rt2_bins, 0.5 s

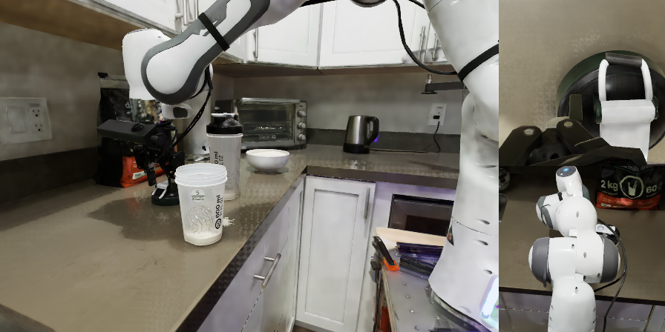R 665 21 45, 5 -15 -99, 100 -7 6, 64. Camera 238 526 245, 35 -91 -23, -93 -36 1

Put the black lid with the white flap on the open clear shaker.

0 128 128 128 128 128 128 184
